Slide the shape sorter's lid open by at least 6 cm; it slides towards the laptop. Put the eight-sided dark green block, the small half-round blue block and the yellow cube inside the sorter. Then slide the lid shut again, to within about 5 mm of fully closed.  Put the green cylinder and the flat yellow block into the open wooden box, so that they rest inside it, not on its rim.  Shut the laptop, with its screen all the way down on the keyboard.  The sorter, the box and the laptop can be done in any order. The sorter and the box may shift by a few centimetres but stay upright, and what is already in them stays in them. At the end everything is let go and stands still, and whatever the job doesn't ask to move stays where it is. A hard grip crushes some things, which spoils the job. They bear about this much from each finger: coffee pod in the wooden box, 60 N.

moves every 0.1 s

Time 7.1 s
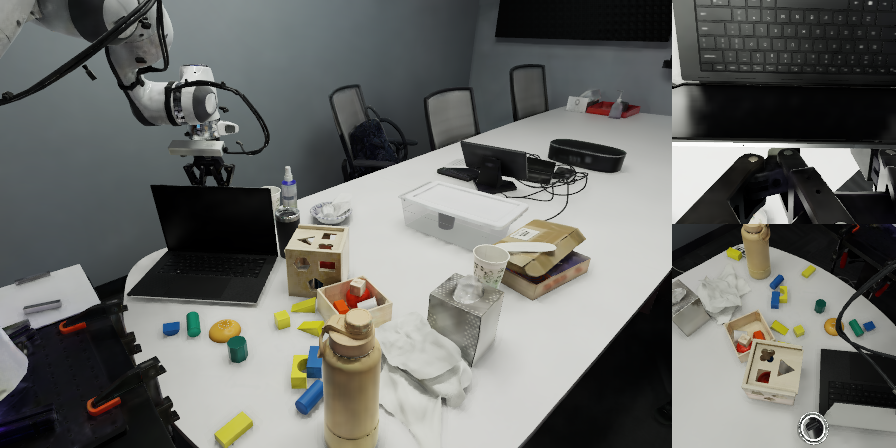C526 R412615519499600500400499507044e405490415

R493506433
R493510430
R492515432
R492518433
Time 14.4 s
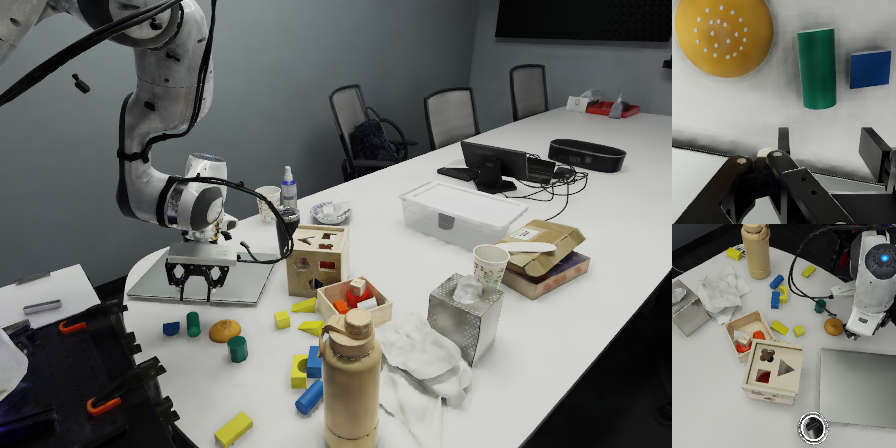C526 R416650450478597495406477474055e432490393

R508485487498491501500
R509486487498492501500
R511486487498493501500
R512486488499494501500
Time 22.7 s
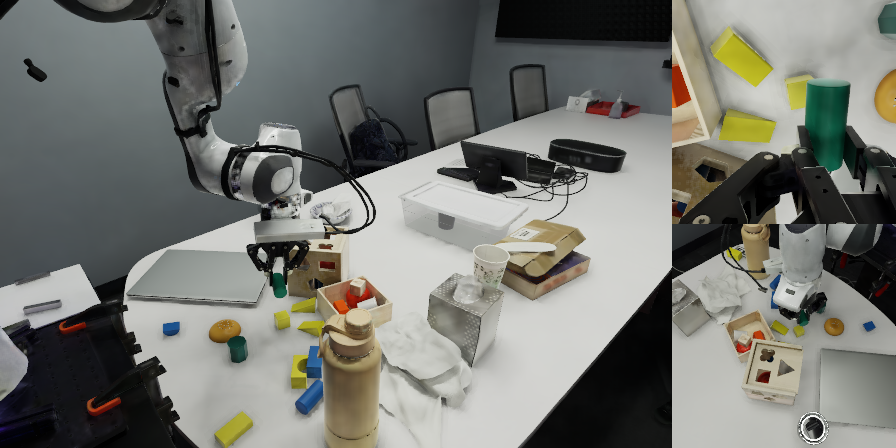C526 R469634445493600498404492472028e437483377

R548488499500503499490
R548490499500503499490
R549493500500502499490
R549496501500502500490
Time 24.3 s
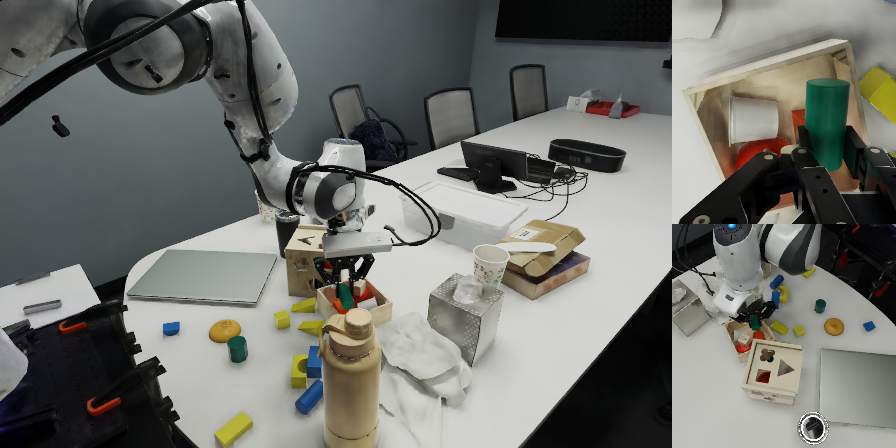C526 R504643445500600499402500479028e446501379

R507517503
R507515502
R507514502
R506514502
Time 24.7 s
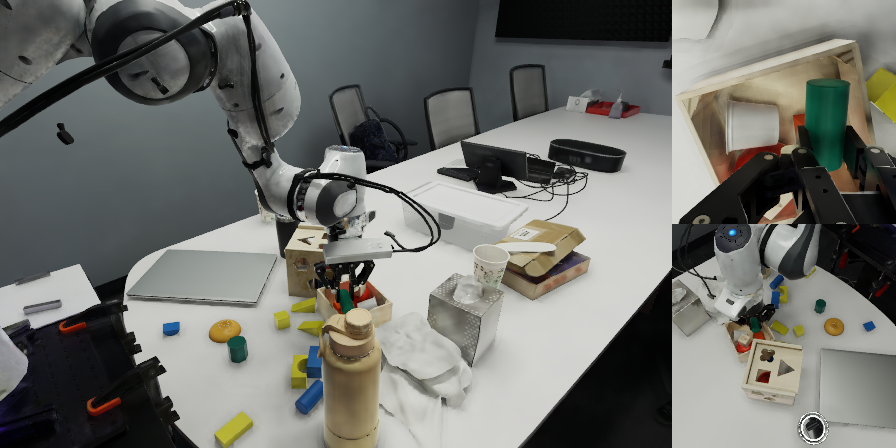C526 R505646445499600499402499479028e447504379

R506514502
R506512502
R506509502
R506506502
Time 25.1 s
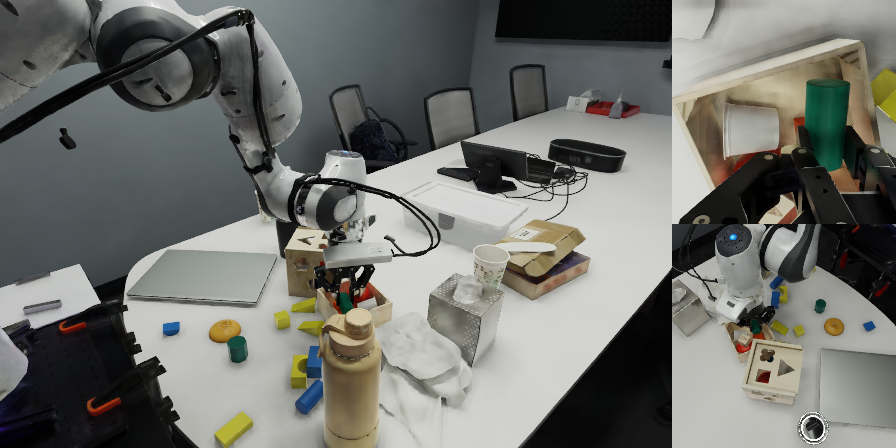C526 R505649446499600499402499479028e447506380

R506505502
R506504502
R504504501
R502503501
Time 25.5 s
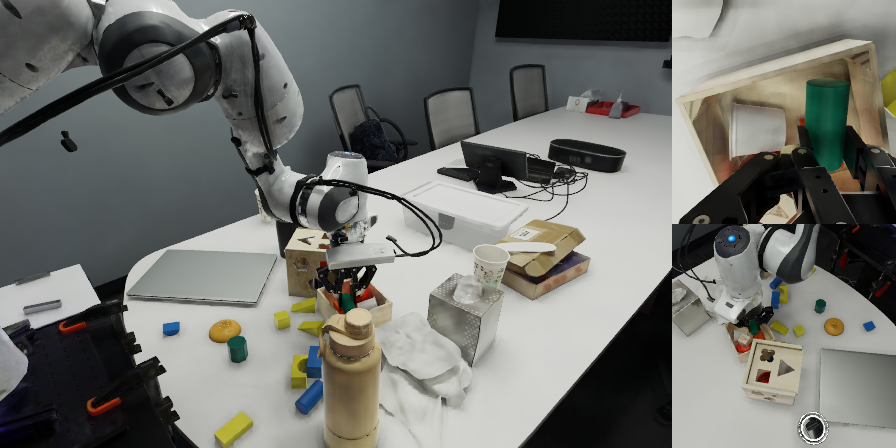C526 R506649446500600499402500478028e448507380

R501502501
hold
hold
hold
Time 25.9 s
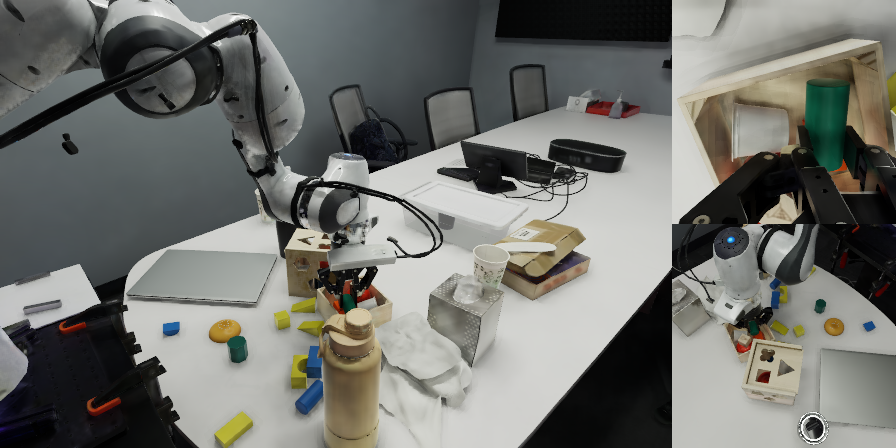C526 R507650446500600499403500478028e448508380

R498499500
hold
hold
hold
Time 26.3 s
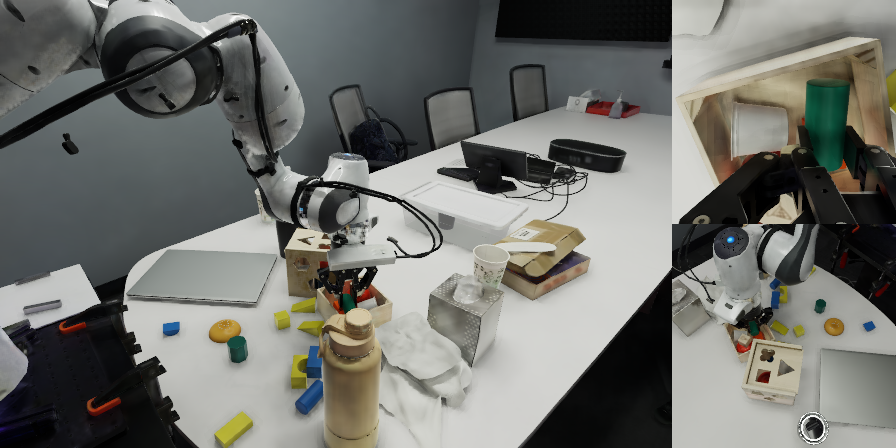C526 R506650446499600500402499478028e448508380

hold
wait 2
R499499499500500500514
R499499499500500500508
R499499499500500500508
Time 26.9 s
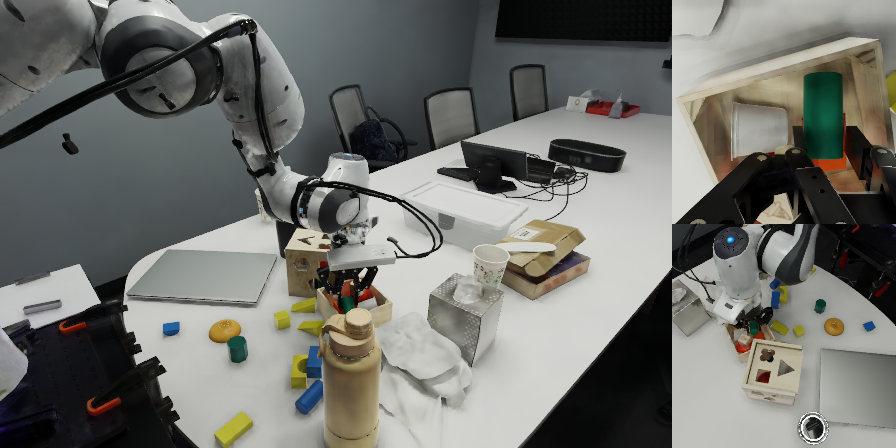C526 R506650446499600500402499478036e448508380

hold
R499488499
R499477499
R497472497
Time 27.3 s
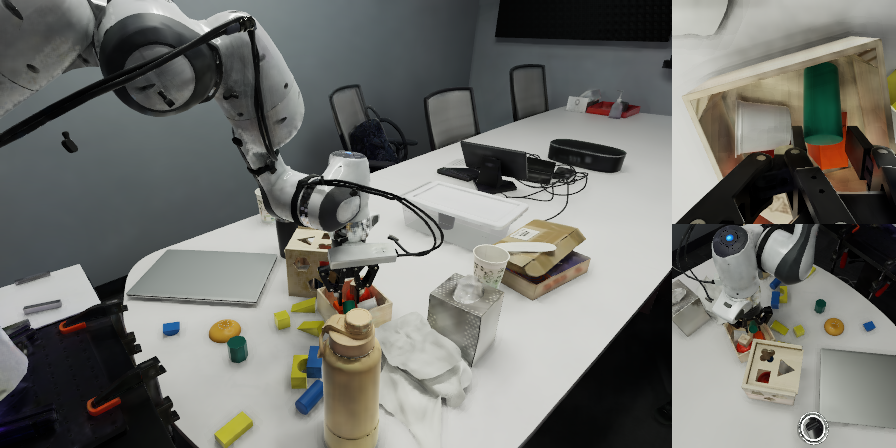C526 R507648447500600500402500478036e447506380

R494470494
R486473485499501501500
R479476477498503501500
R473481466497507501500
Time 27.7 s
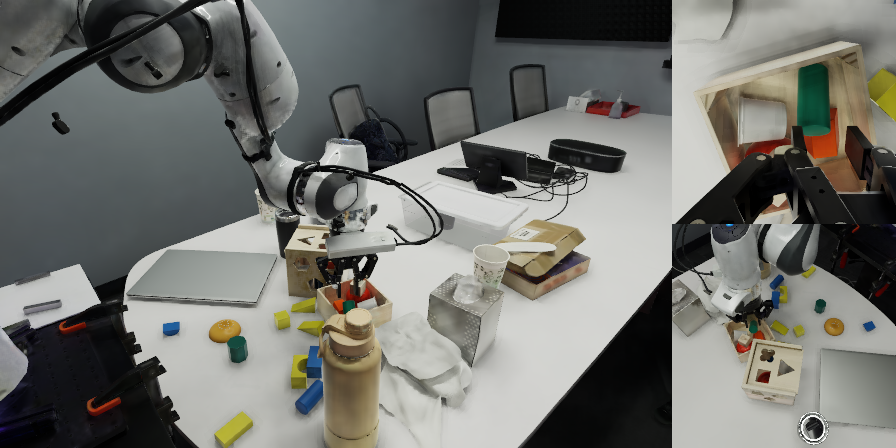C526 R506642444501600499402501479036e445500379

R469484460496511501500
R467488455495514500500
R466491454494516500500
R466493455493518499500
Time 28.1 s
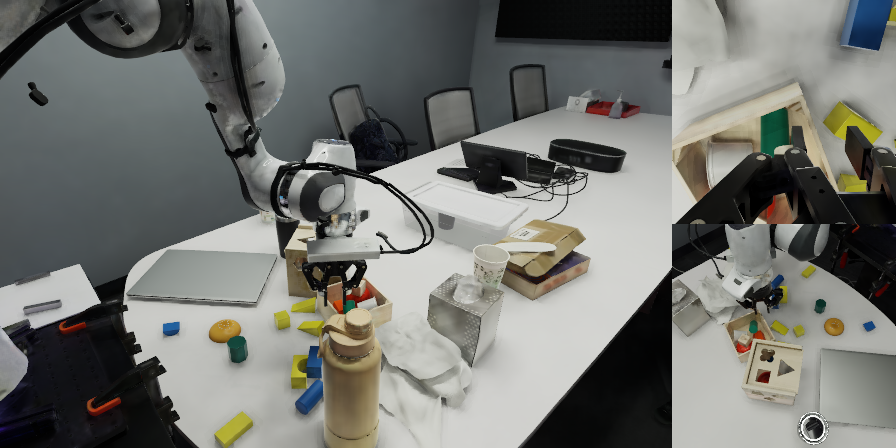C526 R498640432499600495400499490036e443492377

R466495456493518499500
R466497458492519499500
R466498459492519499500
R467498459492519499500
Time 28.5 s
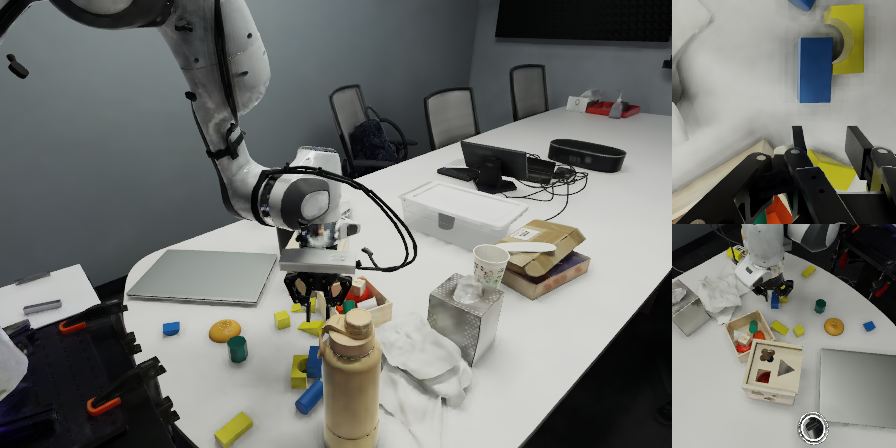C526 R491641421498599488400498506036e440487376

R468499460492519499500
R469499460492519500500
R469500461492520500500
R469500461492520501500
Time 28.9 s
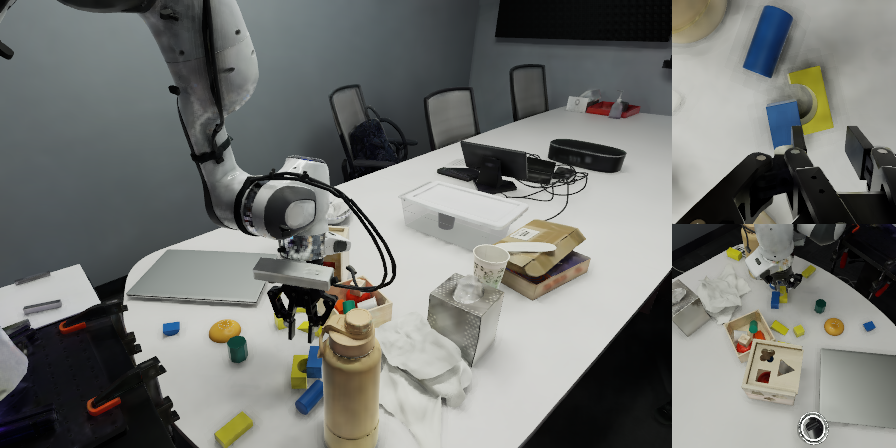C526 R482643407493598480403499526036e437484376

R468501461492520501500
R468501462493519502500
R468501462493519502500
R468500462493518502500
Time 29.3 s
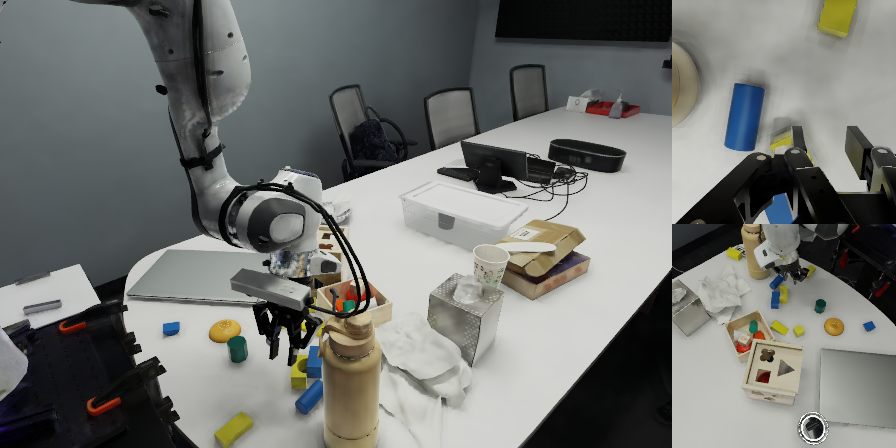C526 R475646395487596475410499543036e437483376

R468500462493518503500
R476498474495513502500
R478498477496512502500
R479498479496511501500
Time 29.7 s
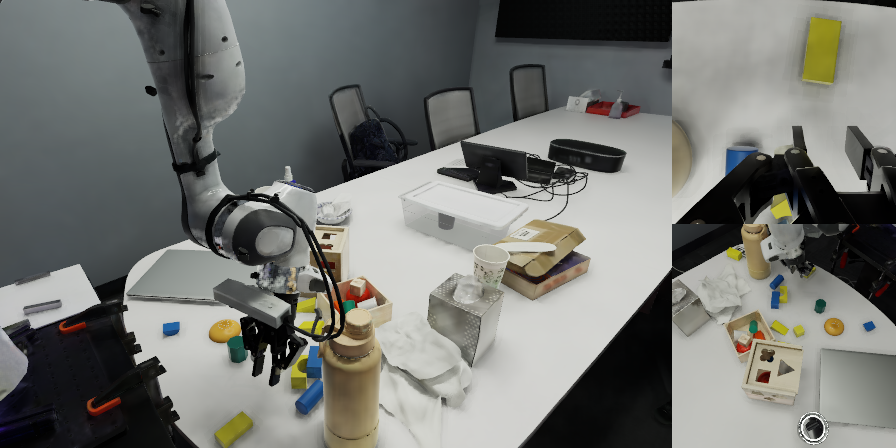C526 R468647386481594473416499554036e436482375

R479498479496511501500
R484498484497508501500
R486497487498506501500
R488497489499505500500
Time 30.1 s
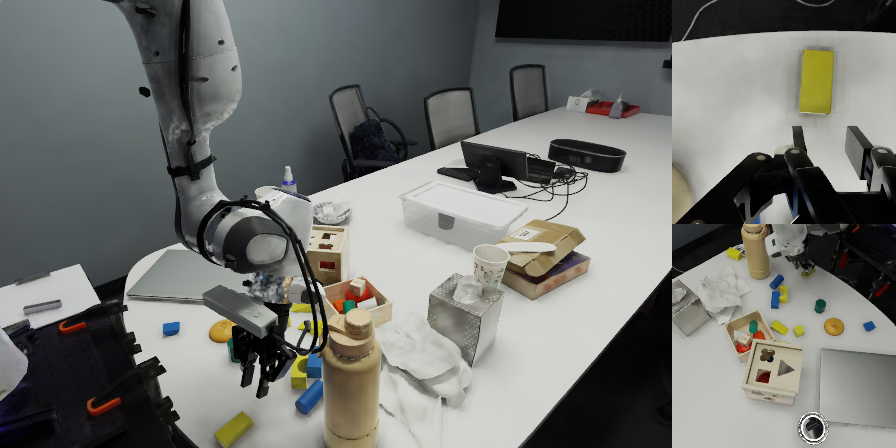C526 R464648380478593471419500559036e436482374

R489497490499505500500
R489497490500505500500
R490497492500505500500
R491497492500504500500
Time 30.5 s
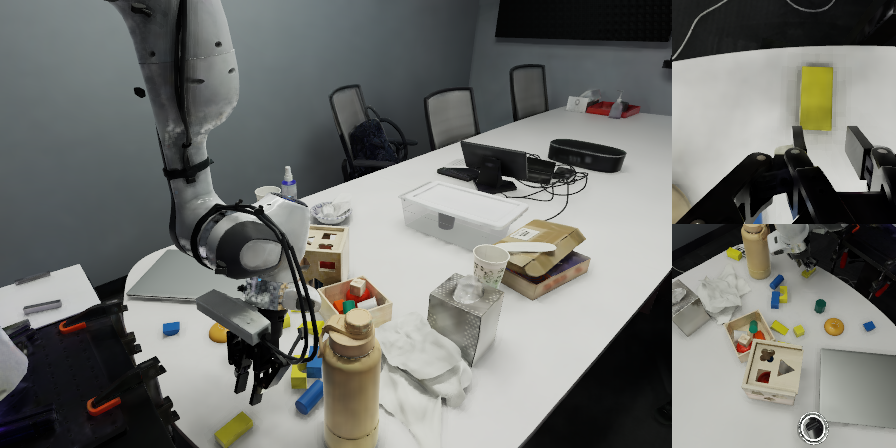C526 R462648377477593471421500561036e437481373

R491497493500504500500
R491497493500504500500
R493497496500503500500
R495497498
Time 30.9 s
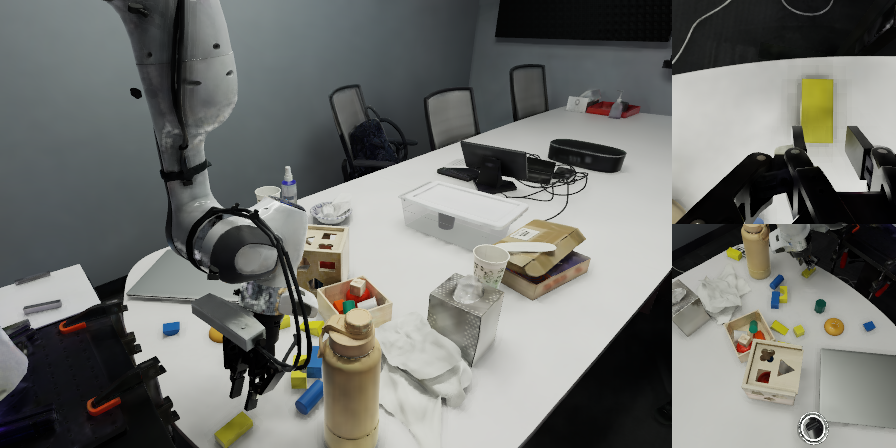C526 R461649375476593471422499562036e437481372

R496496500
R497496501
R497496501
R497496501
R497497501
R498497501
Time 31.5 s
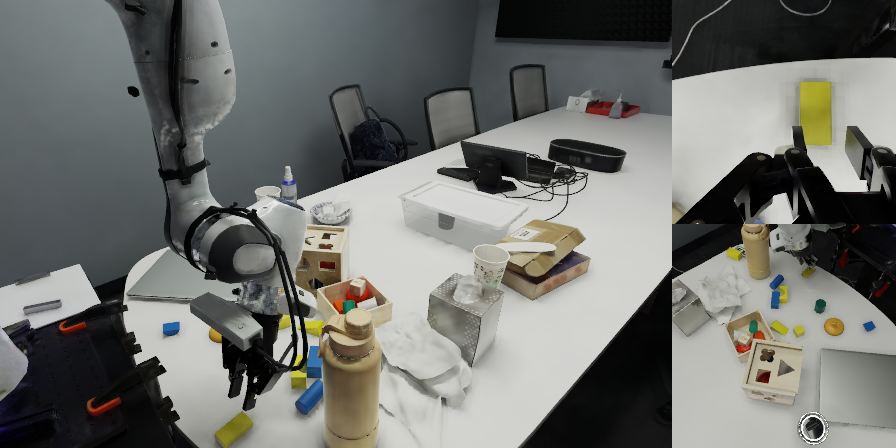C526 R460648375476593471423499564036e436481372

R498498501
hold
hold
hold
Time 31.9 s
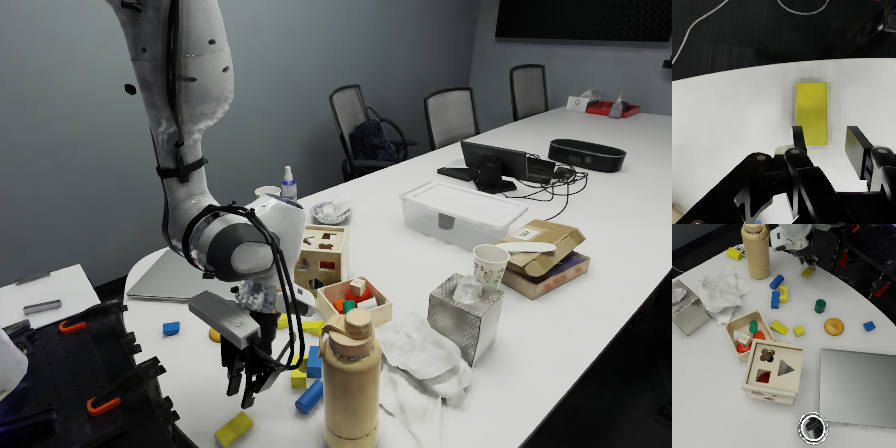C526 R460647375476593472423499564036e436480371

hold
hold
hold
R499511496499500500520
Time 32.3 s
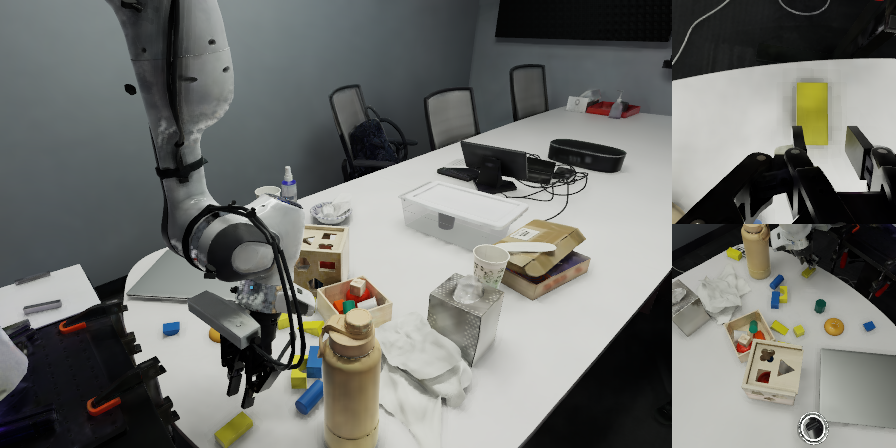C526 R460647375476593472423499564038e436480371

R497520493499500500520
R495526491499500500516
R496525492500500500506
R497525493
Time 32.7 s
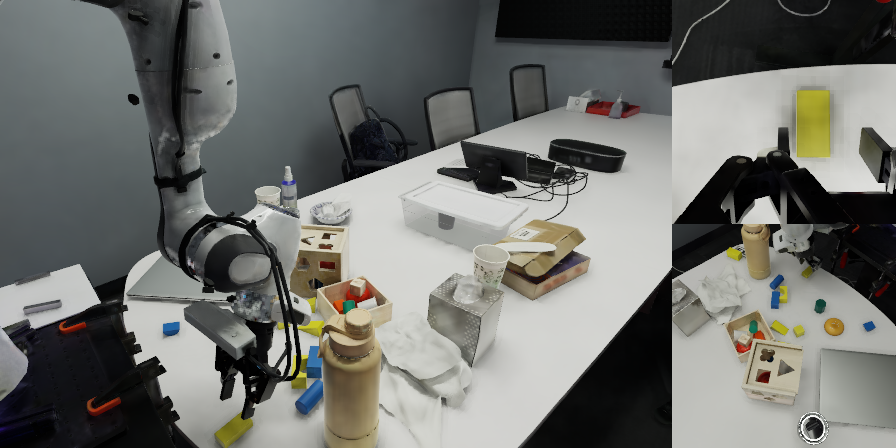C526 R458651374476593471423499564056e438482371

R499523494
R501521495
R502520495
R503519496
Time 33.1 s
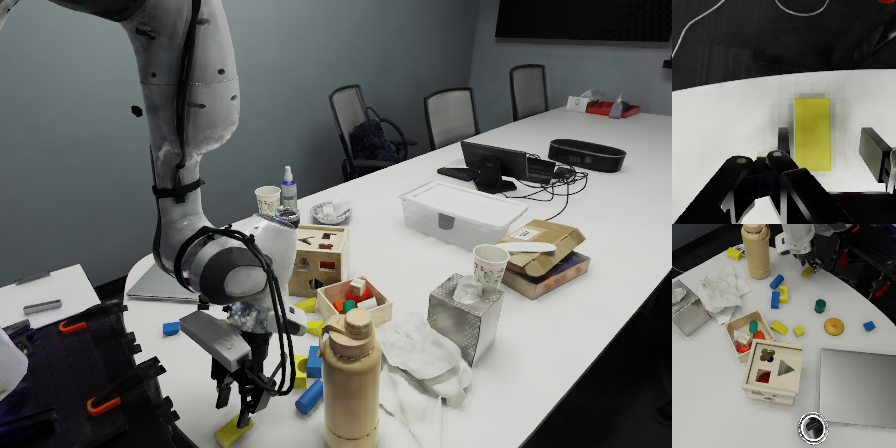C526 R456655372475593472423499564056e440486372

R504519496
R505519496
R505519496
R506516496
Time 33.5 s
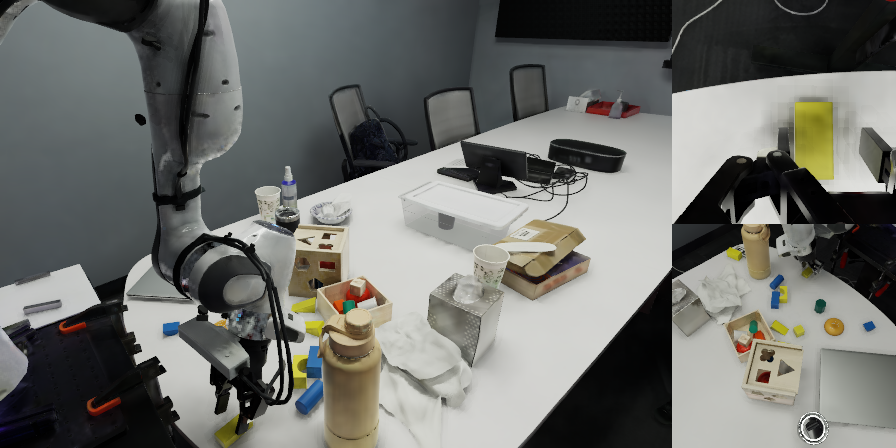C526 R455658372475593473423498564056e441488372

R506513497
R507511498
R507510498
R507509498
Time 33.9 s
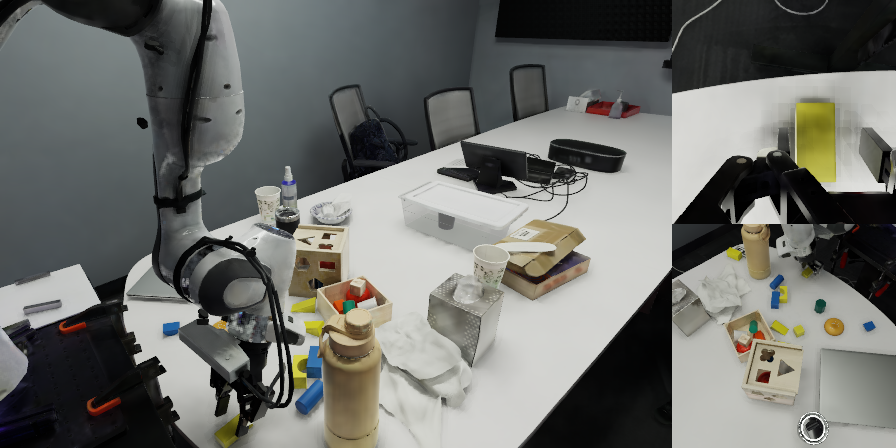C526 R456658371475593473423498564056e442489373

R506509498
R505508498
R503507499
R502504500
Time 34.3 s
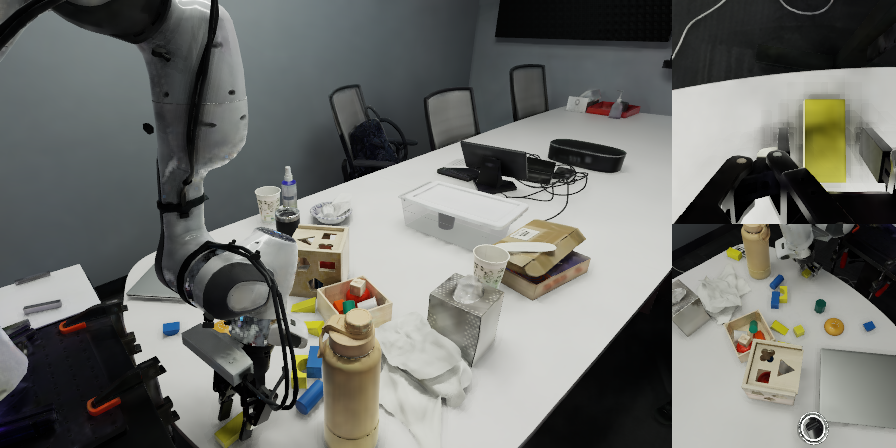C526 R457661371476593471423500564056e443491374

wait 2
R500498500
R499498500
R499498500
R499498500
R499498500
R499498500
R499498500
R499498500
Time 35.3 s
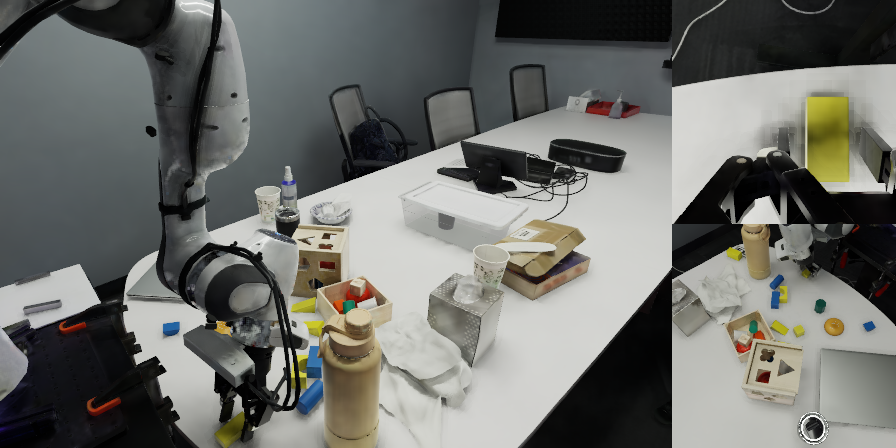C526 R457661371476593471423500563056e443491375

R499498500500500500460
R499497500500500500460
R499497500500500500460
R499497500500500500460
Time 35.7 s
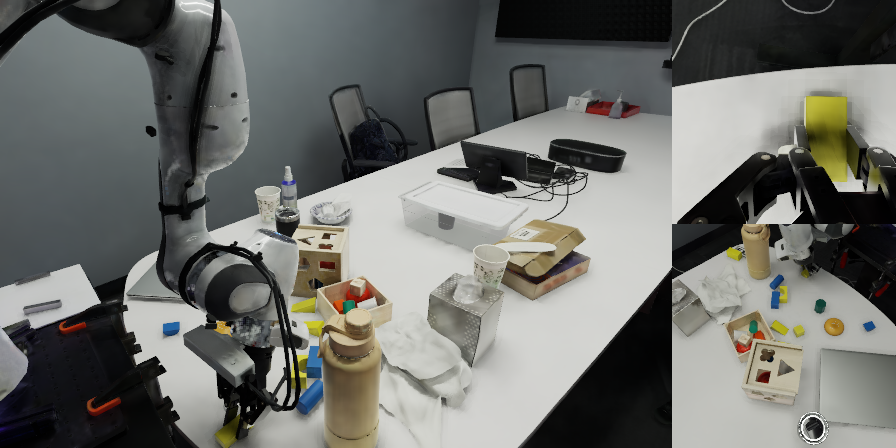C526 R457661371476593471423500563030e443491375

R499497500500500500469
R498498500500500500471
R500487502500500500471
R502477504500500500471
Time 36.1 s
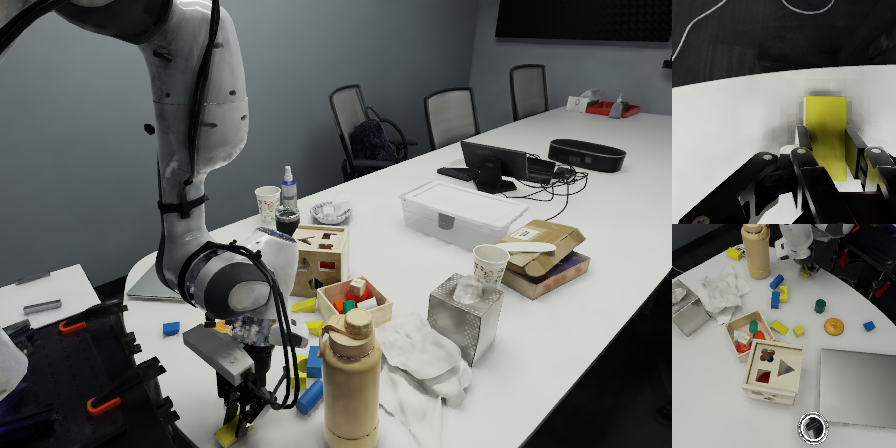C526 R457660371477593471423500564029e442490374

R507469511
R510464516
R514464523499503502490
R517467528500506502490
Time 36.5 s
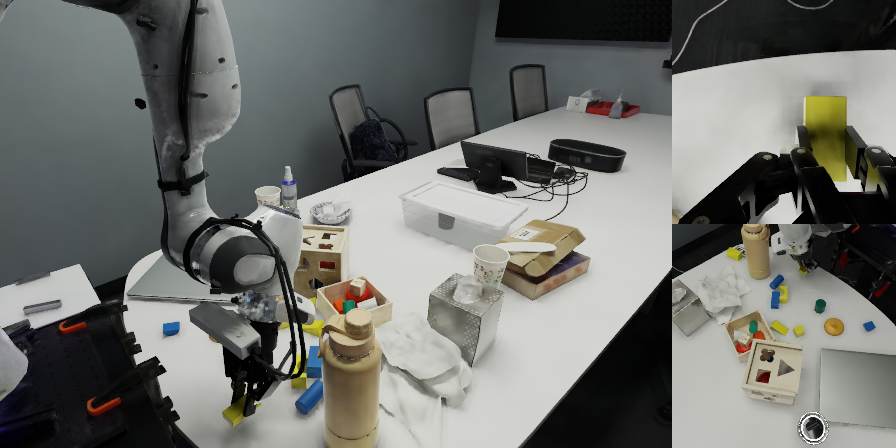C526 R461651376478593471424502564029e438483373

R521472532500508502490
R525477534501509502490
R527482536501510502490
R527485538501511503490
